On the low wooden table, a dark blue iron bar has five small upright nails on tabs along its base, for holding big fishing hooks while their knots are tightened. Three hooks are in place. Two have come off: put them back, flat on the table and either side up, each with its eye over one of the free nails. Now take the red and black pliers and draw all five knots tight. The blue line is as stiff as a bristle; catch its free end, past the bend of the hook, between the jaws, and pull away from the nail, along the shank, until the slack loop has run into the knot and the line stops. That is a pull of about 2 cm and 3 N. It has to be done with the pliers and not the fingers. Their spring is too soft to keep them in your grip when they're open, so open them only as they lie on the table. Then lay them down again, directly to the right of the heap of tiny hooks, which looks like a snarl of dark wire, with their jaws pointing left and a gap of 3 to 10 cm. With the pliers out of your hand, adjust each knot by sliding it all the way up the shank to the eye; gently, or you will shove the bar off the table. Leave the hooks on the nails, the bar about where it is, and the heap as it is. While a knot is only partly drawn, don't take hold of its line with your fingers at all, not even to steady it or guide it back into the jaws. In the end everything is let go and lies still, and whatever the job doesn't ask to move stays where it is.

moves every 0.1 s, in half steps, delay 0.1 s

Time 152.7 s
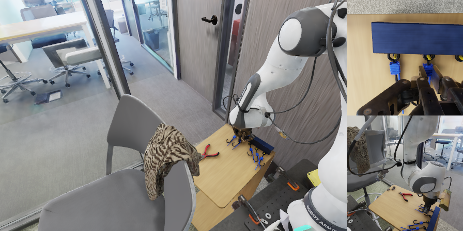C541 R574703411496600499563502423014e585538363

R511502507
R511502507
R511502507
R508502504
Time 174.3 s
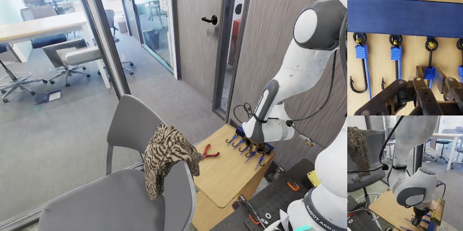C541 R585703391496600498565501424022e593535361

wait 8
R501500497500500500478
R501500497500500500478
R502500499500500500482
R504500501500500500486
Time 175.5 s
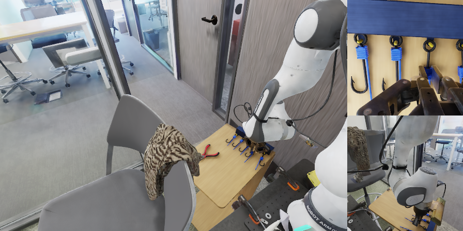C541 R585703391496600498565501424014e594535361

R510500505500500500486
R515500512500500500486
R519500517
R521500522
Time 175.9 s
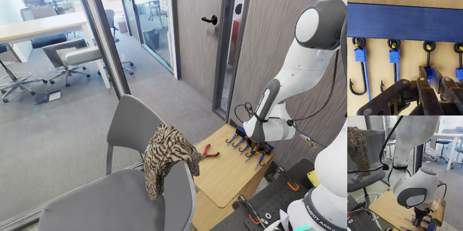C541 R586703391496600498565501424014e594535361

R523502524
R524502526
R523502524
R517504519
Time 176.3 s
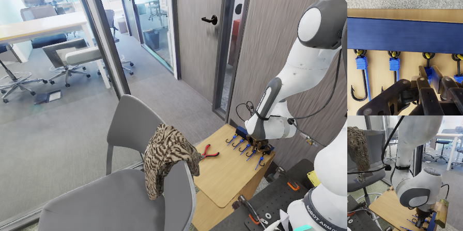C541 R589703393496600498564501424014e596535361

R514504514
R508504512
R506504511
R505504509
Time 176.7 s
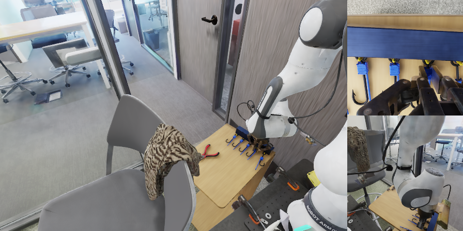C541 R590703394496600498564501423014e597535361

R505504509
R505504509
R505504509
R504504505
R501506504
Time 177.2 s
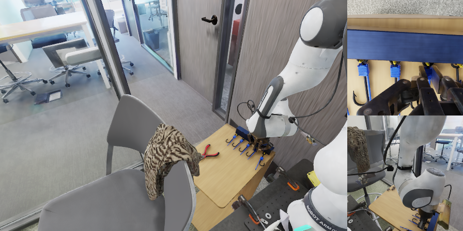C541 R590703395496600498565501424014e597535361

R501506504
R501506504
R503506503
R503504503
R503504503
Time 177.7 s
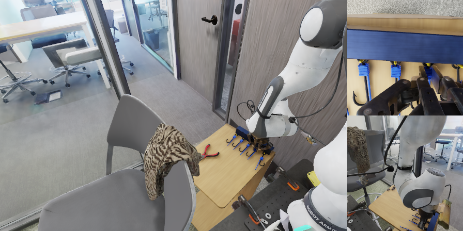C541 R590703395496600498565501424014e598535361

R503502503
hold
hold
hold
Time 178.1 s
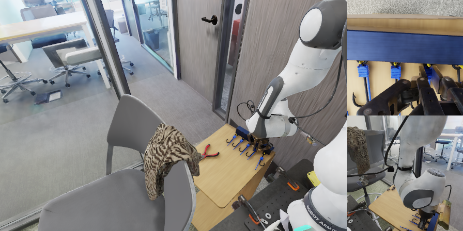C541 R590703395496600497565501424014e598535362

hold
R500498500502502499518
R497498497502502499518
R497490497502500499518
R492482494501500502508
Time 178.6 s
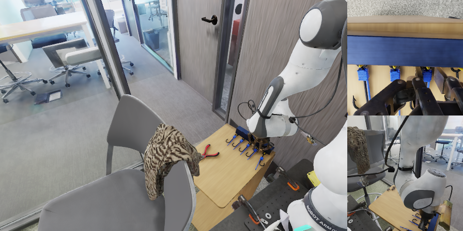C541 R592703396496600498564501423028e598535362

R484468491
R483452489
R481446488
R480444479
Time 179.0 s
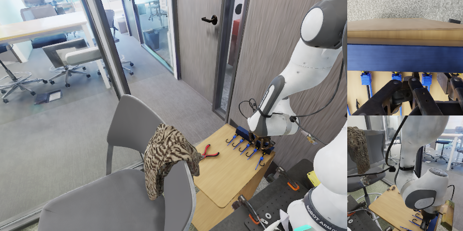C541 R593702398497600499563501423032e598534361

R479454469
R480464460
R486472437497492503500
R491478414497488503500
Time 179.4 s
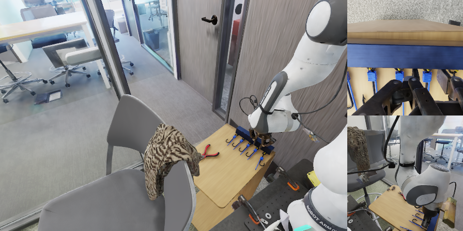C541 R593698398497600500563502423032e598531358

R496480398497486503500
R498478392501484502500
R495486413501486502500
R492494435503488501500
